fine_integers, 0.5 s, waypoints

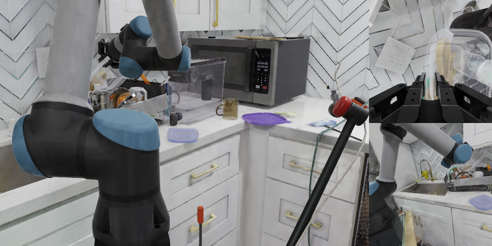R 760 68 266, 75 48 -45, -4 -66 -75, 14. Camera -628 5 410, 95 -17 -27, -17 -98 0
76049,6775,26574,-21348,4814,-9485,1448

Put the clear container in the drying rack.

75959,7587,22755,-21359,4376,-10249,7
